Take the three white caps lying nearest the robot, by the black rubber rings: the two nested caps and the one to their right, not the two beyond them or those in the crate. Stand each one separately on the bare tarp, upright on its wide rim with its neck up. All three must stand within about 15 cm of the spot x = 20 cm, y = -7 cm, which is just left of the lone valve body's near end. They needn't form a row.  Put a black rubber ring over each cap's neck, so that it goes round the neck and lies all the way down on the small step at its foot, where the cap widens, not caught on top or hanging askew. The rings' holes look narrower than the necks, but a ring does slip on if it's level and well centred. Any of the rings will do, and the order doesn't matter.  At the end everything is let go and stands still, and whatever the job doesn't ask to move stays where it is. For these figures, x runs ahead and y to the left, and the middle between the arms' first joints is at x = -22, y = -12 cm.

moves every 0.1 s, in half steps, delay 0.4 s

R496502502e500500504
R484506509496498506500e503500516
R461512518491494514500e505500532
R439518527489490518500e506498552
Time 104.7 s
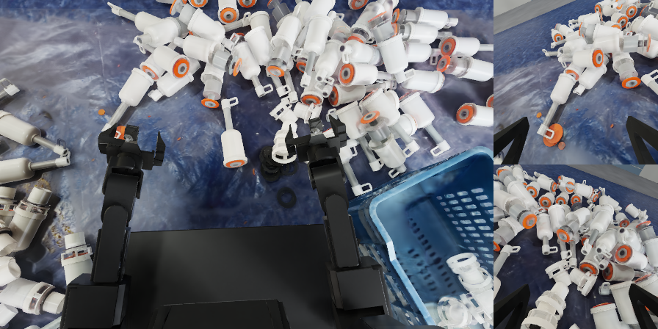C575 R547665326494537593595472517099e576659208 L436668319495539592596529493099e420659199

R426522535485488519500e507496568
R414534532479484521500e512490579
R412544532473484519500e514484589
R413554526467482515500e516478597
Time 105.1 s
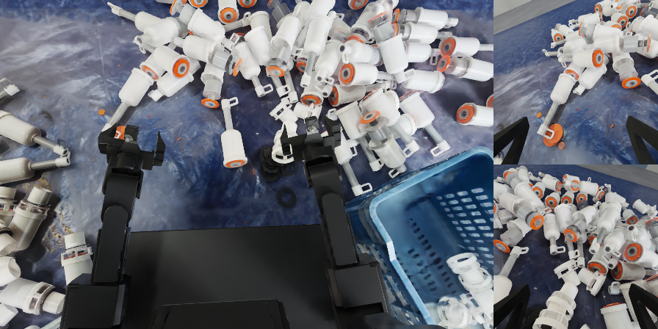C575 R540667327488540591596482520099e576658213 L436668319495539592596529493099e420659199

R413560520463482512500e513472603
R423570511458484506500e513466605
R440578503454486500500e513458607
R460584496450490494500e513450607
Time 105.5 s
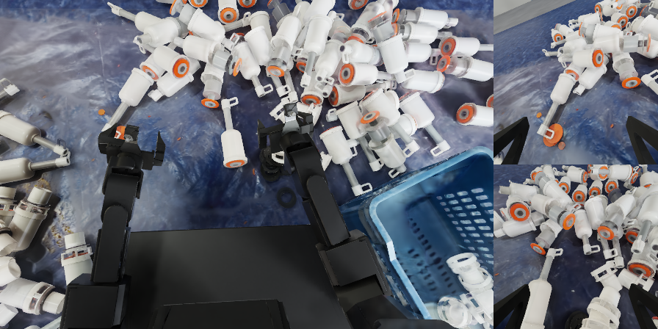C575 R521674332470552580595505532099e576656228 L436668319495539592596529493099e420659199

R488588491449494488500e513442603
R517586489449498482500e512438599
R544580490449502476500e512432593
R570572493451508472500e510430587
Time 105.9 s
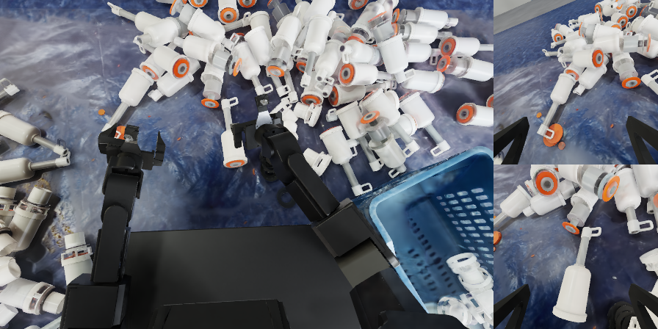C575 R504687331459572556590524536099e577649248 L436668319495539592596529493099e420659199

R590558498455514468500e508428578
R606546501459518468500e509428568
R614532505463520468500e509430560
R620518511469522469500e510434550
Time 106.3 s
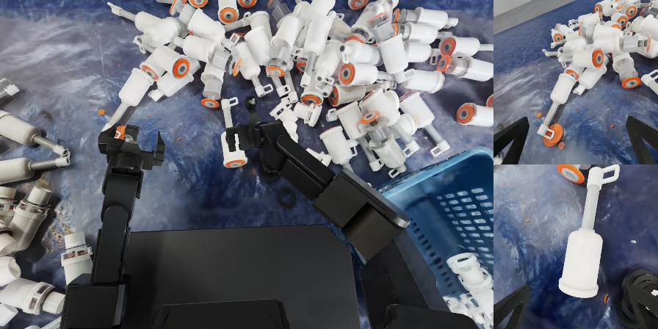C575 R506702326467591524593527527099e578638266 L436668319495539592596529493099e420659199

R613506515475522473500e508440542
R603498515479522477500e508446534
R589494514483520479500e507456526
R573492513489516483500e505466518
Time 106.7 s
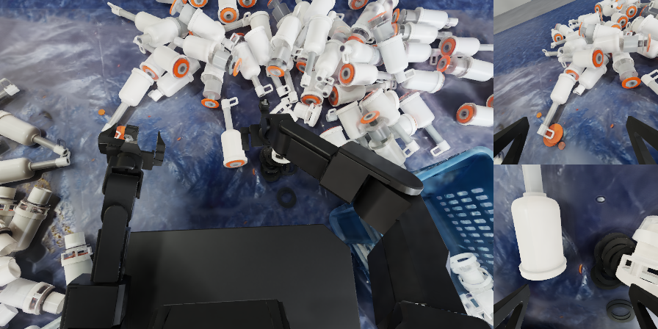C575 R522709324486599499599514509099e578626278 L436668319495539592596529493099e420659199

R549494512494512490500e508478510
R534496510498506494500e508486504
R522496507
R520496507
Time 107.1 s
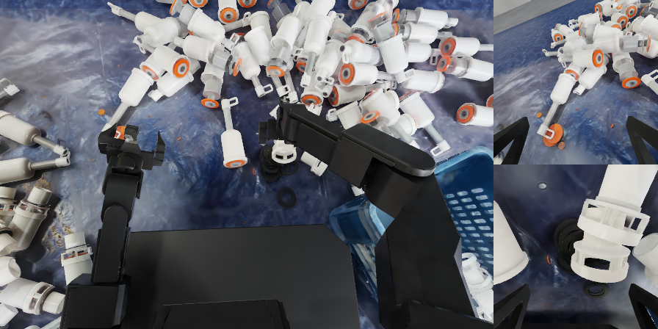C575 R536709324497599487600503496099e579618284 L436668319495539592596529493099e420659199

R518496509
R518494509
R518494509
R516496507
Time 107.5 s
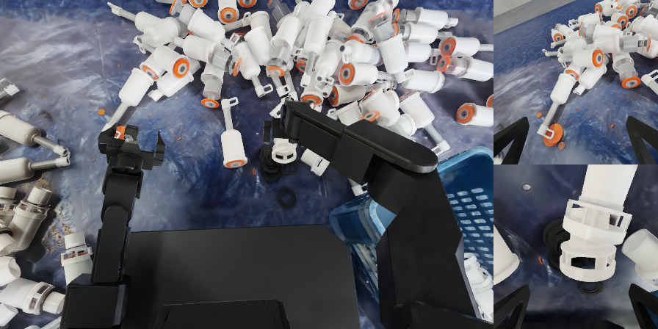C575 R538709324499599486600501495099e579617285 L436668319495539592596529493099e420659199

R510500502
hold
hold
hold
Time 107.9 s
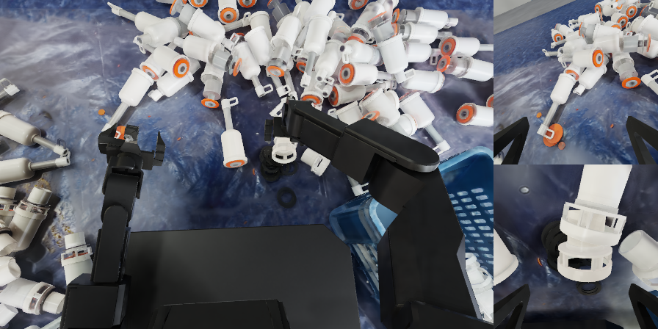C575 R540708326499599486600500494099e579616285 L436668319495539592596529493099e420659199

hold
R502506500500500500495
R502512500502502500495
R502516498
R498518498
R494522494500500502500
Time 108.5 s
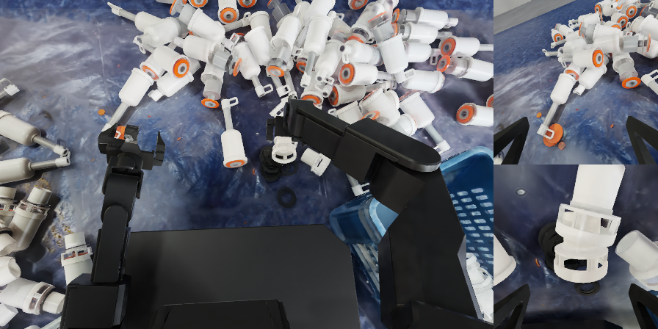C575 R540709326499599487600500493096e579616285 L436668319495539592596529493099e420659199

R492524490
R489524487500500502500
R486524491502502502500
R482522493
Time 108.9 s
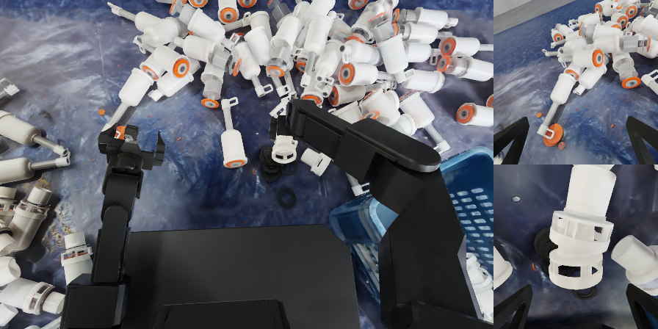C575 R543710327500599488600499492094e579616285 L436668319495539592596529493099e420659199

R478520493
R474520495
R474522493
R474522493
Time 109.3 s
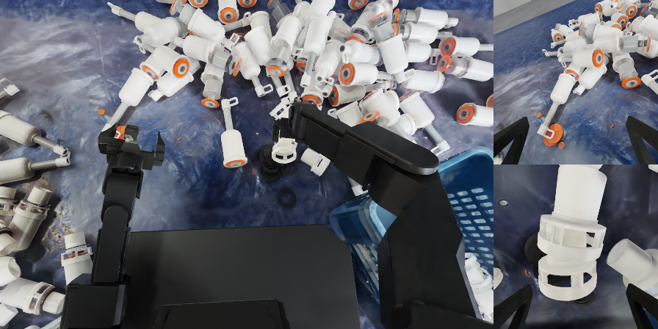C575 R545714327501599489600498491094e579618284 L436668319495539592596529493099e420659199

R474522491
R474522493
R474518493
R476520491
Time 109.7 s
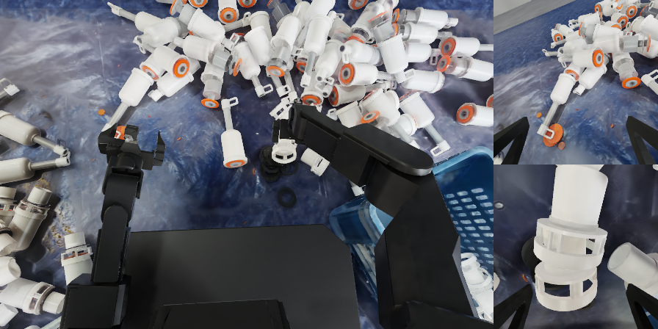C575 R545717327501599489600498491094e577619284 L436668319495539592596529493099e420659199

R476520493
R476522491
R474524491
R474524491
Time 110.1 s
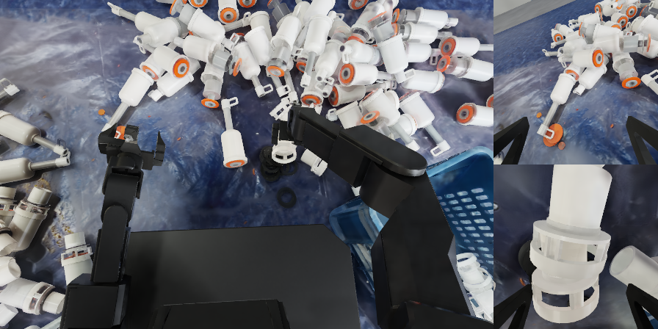C575 R545719327501599490600498491094e575621284 L436668319495539592596529493099e420659199

R476520491
R478514491
R480510491
R480508489
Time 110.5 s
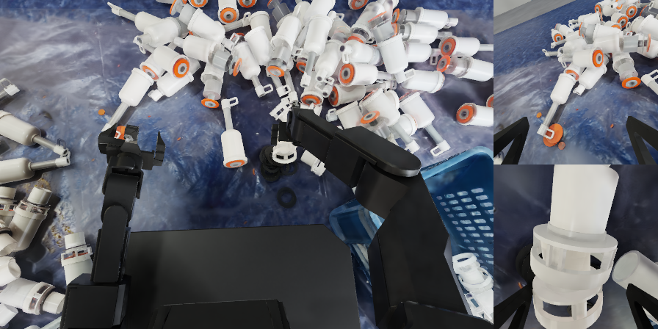C575 R545722327501599490600499491094e573622284 L436668319495539592596529493099e420659199

R478508489
R476508489
R476506491
R482502497
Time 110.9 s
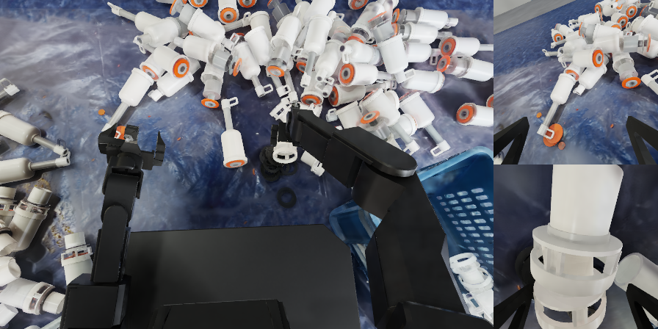C575 R545723327501599490600498491094e572623283 L436668319495539592596529493099e420659199

R492498502
hold
hold
hold
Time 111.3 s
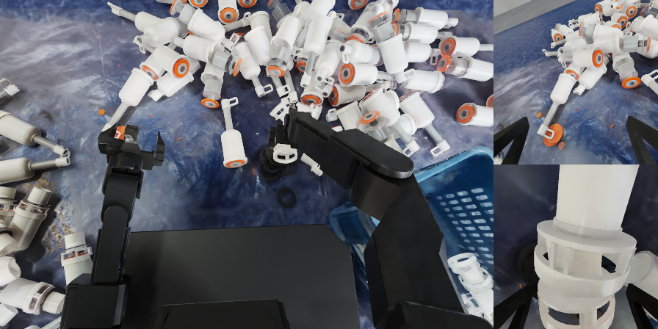C575 R542724326499599489600500491094e571623283 L436668319495539592596529493099e420659199

R500506502
R500512504
R500518504
R502518500
R506518496500502498495
R508518496500502498495
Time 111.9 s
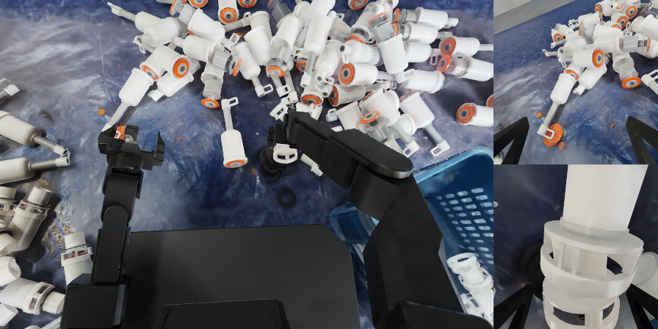C575 R542724326499599489600500492094e570624283 L436668319495539592596529493099e420659199

R506514496498502500495
R502510496
R502506496500500498495
R502506496500500498495
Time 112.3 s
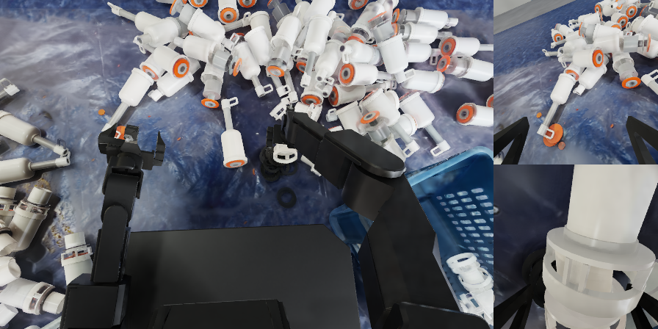C575 R542727327499599490600500492089e568625283 L436668319495539592596529493099e420659199

R498506494498500500495
R498504496498500500495
R498504496500500500495
R498504496500500500495
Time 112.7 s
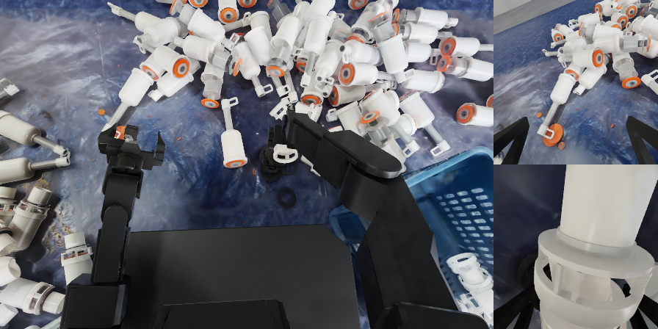C575 R542728327499600490600500491083e567625283 L436668319495539592596529493099e420659199

R498504494498500500495
R498504494498500500495
R498504496500500500509
R498504496
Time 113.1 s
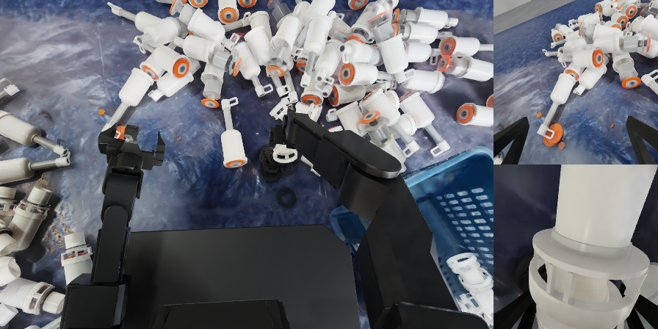C575 R542728327499599490600500491080e567625283 L436668319495539592596529493099e420659199

R498504496
R498502496
R498502496
R498502496
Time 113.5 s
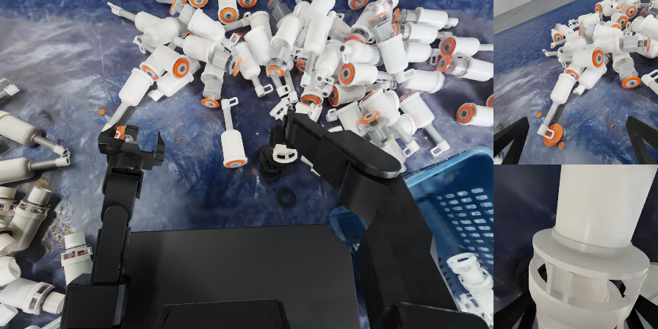C575 R542728327499600490600500491080e567625283 L436668319495539592596529493099e420659199

R500502496
R500502496
R498498496
R498494496
R498488496
R502484496
R507480488
R519478481
R521478469
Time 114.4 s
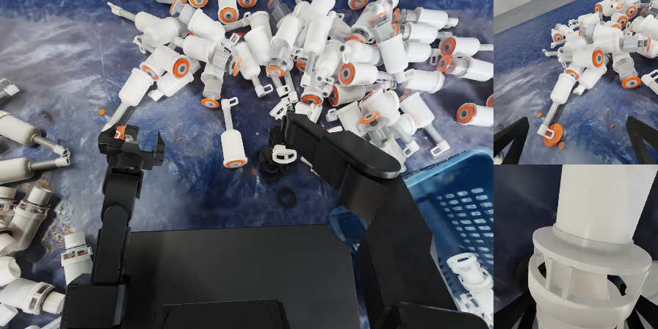C575 R540728326499599490600500491080e568625283 L436668319495539592596529493099e420659199

R516476465
R509460474
R509444484
R500424502508496504500
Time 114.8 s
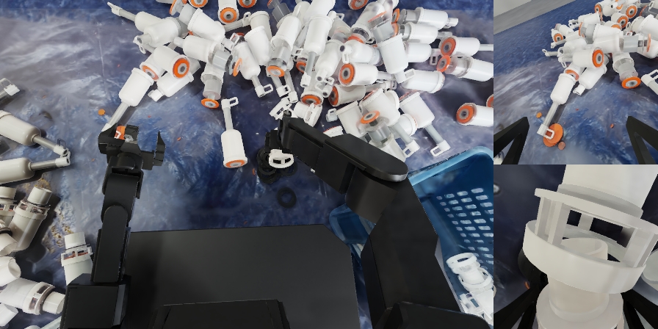C575 R539726320500599489600499491080e572626281 L436668319495539592596529493099e420659199

R489412514512492505500
R463418526522486507500
R445432532528482509500
R453454518522484507500
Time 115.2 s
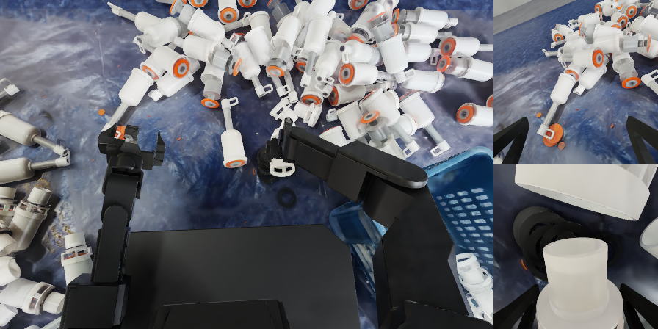C575 R538720312499599488600500492080e580625279 L436668319495539592596529493099e420659199

R453460516522484507500
R447462518524482507500
R449464514520484507500
R438472509520482507500
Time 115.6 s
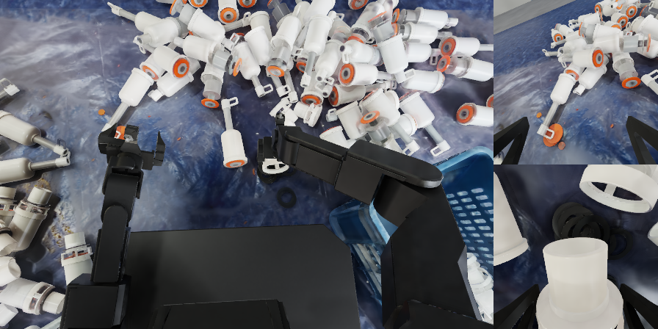C575 R528710313494600500600506502080e583622279 L436668319495539592596529493099e420659199

R430476509524480507500
R438480503520484507500
R438488499520482507500
R436494505522480507500
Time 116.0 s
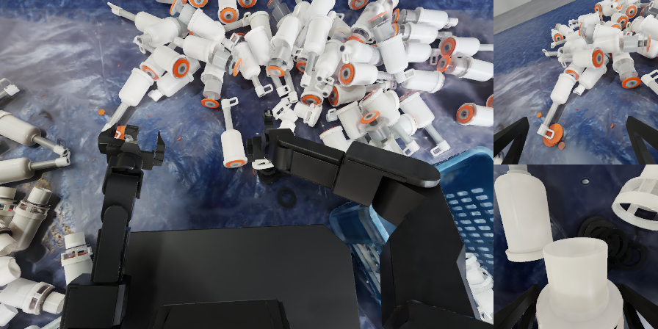C575 R519705316489598514599509513080e582623279 L436668319495539592596529493099e420659199

R442496503518484505500
R440500505520484505500
R442504509522484505500
R452506508518486503500
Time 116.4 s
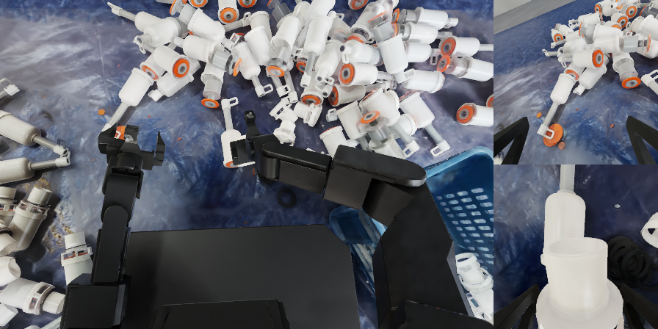C575 R505703316481595527596512527080e576626279 L436668319495539592596529493099e420659199

R448510508520484503500
R445512514524484503500
R456516510518488503500
R454522508518486503500
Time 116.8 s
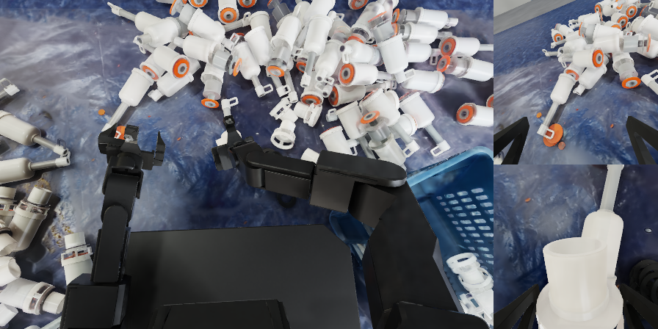C575 R491704315472589536591513539080e569629279 L436668319495539592596529493099e420659199

R455526516522484503500
R463526514518488501500
R461532512520488501500
R461532516522486501500
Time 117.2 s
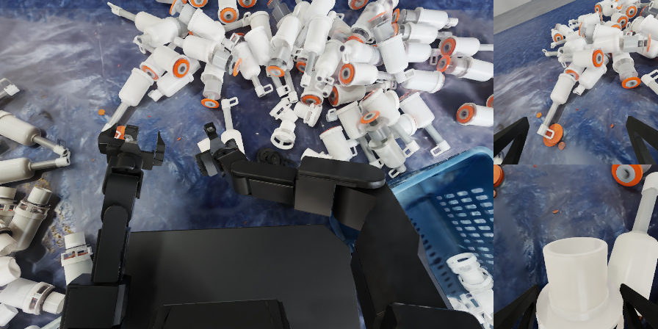C575 R478706315463581544585511551080e561633278 L436668319495539592596529493099e420659199

R467536515518488499500
R487522515512494499500
R497518520510496496500
R495516522512494499500
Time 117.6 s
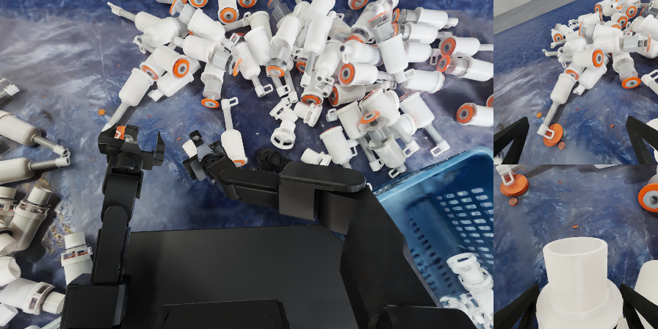C575 R467711315453573550579508561080e552636277 L436668319495539592596529493099e420659199

R487514517512494499500
R489512512510494498500
R495510514508496498500
R503510518508498496500
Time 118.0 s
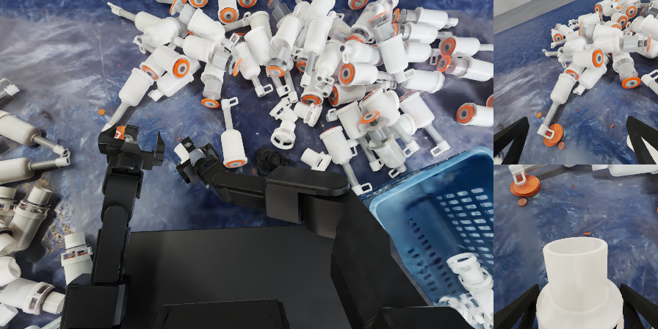C575 R461715316449568553575505566080e546638275 L436668319495539592596529493099e420659199

R501508518508498498500
R497506514508496498500
R497506514508496498500
R501504514506498498500
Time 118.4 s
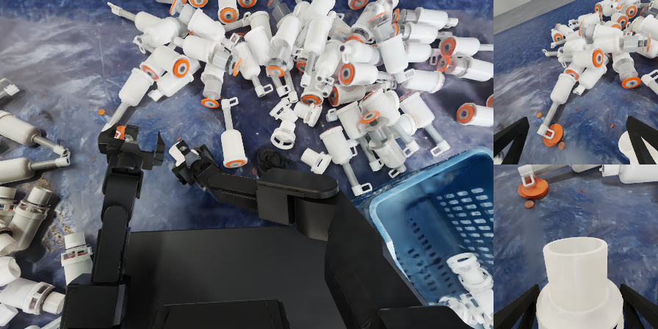C575 R458718315447566554573503568080e541638274 L436668319495539592596529493099e420659199

R507502516504500496500
R509498516
R509496514
R507496514
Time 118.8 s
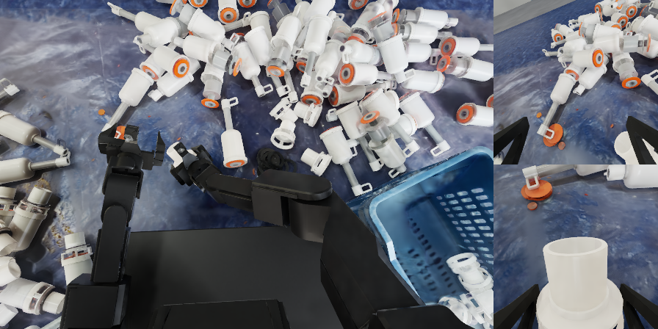C575 R455719315445563554571502570080e538639273 L436668319495539592596529493099e420659199

R507494514
R507494514
R505496512
R505496512
R505496512
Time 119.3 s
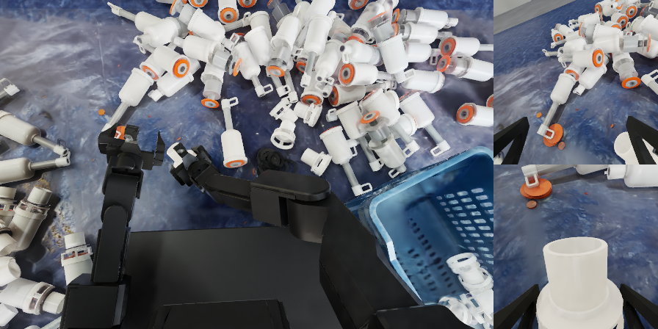C575 R456720315445564554571501570080e538639273 L436668319495539592596529493099e420659199

R506498508
R504500504
R504502502
hold
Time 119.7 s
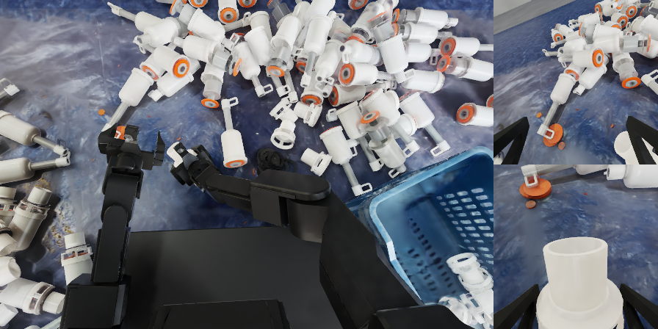C575 R456719316445563555571501570080e538639274 L436668319495539592596529493099e420659199

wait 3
R506516494
R512530491
R523538481
R519538469
R518532459
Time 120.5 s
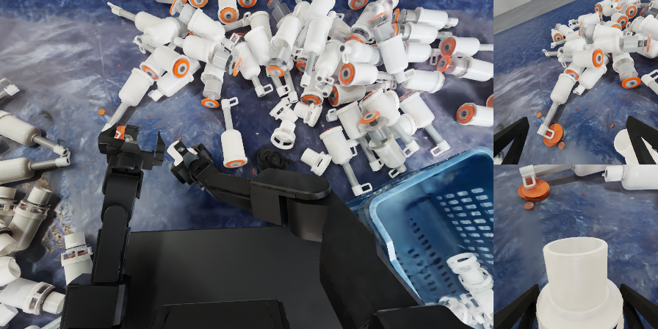C575 R456719317445563555571500571080e538639274 L436668319495539592596529493099e420659199

R522526461
R521520473
R521520475
R511514478e508506494 Le500500500
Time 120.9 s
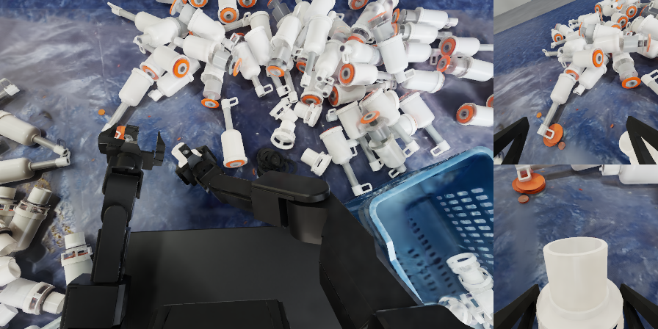C575 R459724315445563556571500571080e538640272 L436668319495539592596529493099e420659199

R517520473
R515518475e508502498 Le500500500
R515518479e504498502 Le500500500
R517520477496498496500
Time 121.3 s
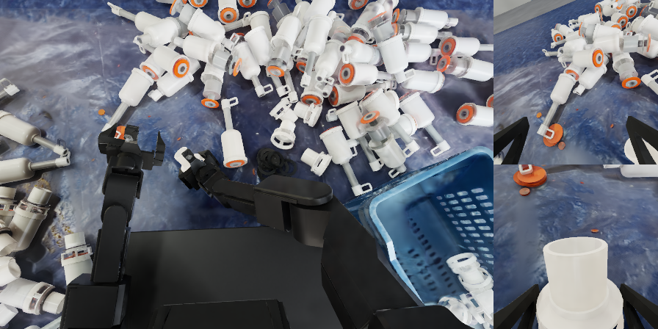C575 R461725313445562556571499571080e539641271 L436668319495539592596529493099e420659199

R517520477
R517520479e506504496 Le500500500
R519524477
R519524477494498498500e506502498 Le500500500
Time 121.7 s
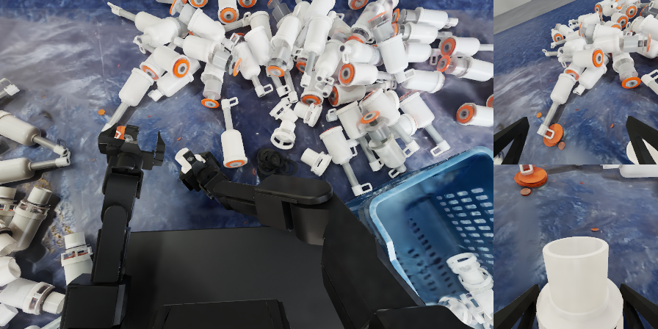C575 R461725312445561557571499570080e539640272 L436668319495539592596529493099e420659199

R519526473494498498500
R519524475494498496500e504502498 Le500500500
R523528471494500496500
R521528473494500496500e504504496 Le500500500
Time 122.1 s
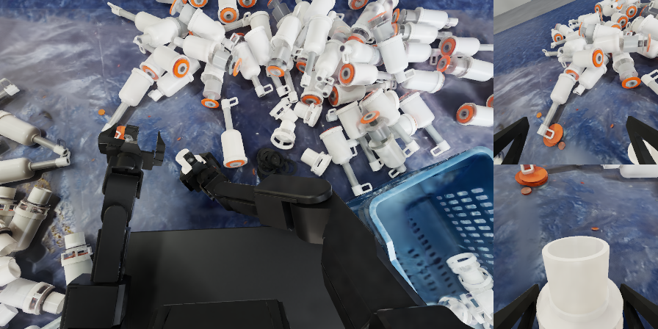C575 R462725312444560557571499570080e539640273 L436668319495539592596529493099e420659199

R523530471494500498500
R521530471494498496500e504504496 Le500500500
R523530471492500496500
R521528473492500494500
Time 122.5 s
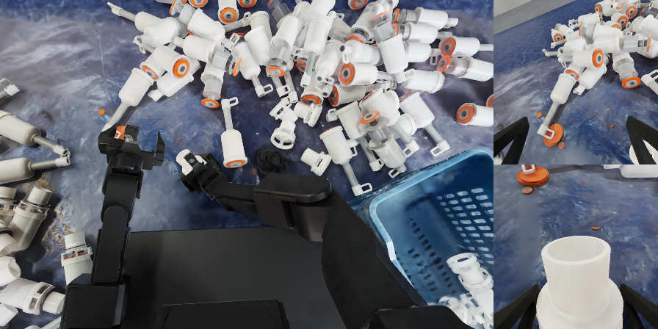C575 R462725311444560557571499570080e539639273 L436668319495539592596529493099e420659199

R517522479494500498500
R515520481
R515520483
R515518483
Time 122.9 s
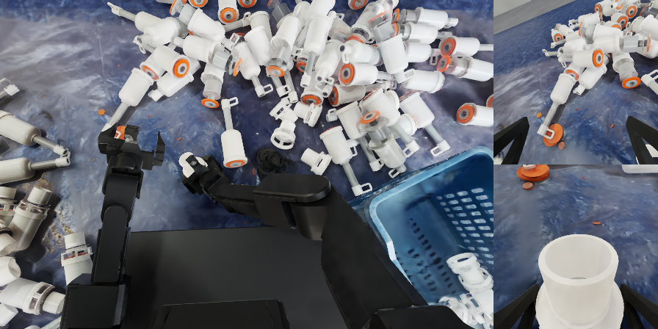C575 R463727310444561556570499571080e538639274 L436668319495539592596529493099e420659199

R517518485
R515516485
R511512488
R502504496
